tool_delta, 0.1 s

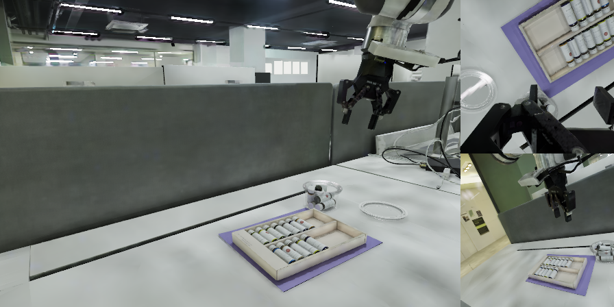R 316 94 697, -21 98 1, -98 -21 1, 58. Camera 390, -1 23 97, 100 2 0

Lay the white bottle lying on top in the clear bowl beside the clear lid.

R456493528494502517491
